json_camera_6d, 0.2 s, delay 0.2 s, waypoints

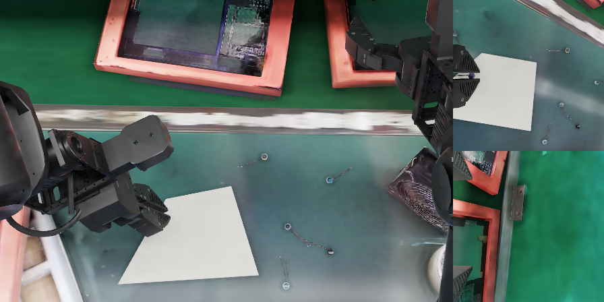R 234 -191 808, -10 -61 78, 99 -12 4, 108. L -99 91 822, 33 29 90, 33 86 -40, 8. Camera 869, 0 -31 -95
{"right": {"position": [0.234, -0.191, 0.808], "rotation": [-0.075, -0.781, -0.620, 0.992, -0.123, 0.035], "gripper": 0.108}, "left": {"position": [-0.099, 0.091, 0.822], "rotation": [0.884, -0.428, -0.185, 0.331, 0.855, -0.399], "gripper": 0.008}}

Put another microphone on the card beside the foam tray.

{"right": {"position": [0.234, -0.191, 0.808], "rotation": [-0.075, -0.781, -0.620, 0.992, -0.123, 0.035], "gripper": 0.108}, "left": {"position": [-0.109, 0.110, 0.816], "rotation": [0.750, -0.661, -0.026, 0.592, 0.689, -0.418], "gripper": 0.003}}
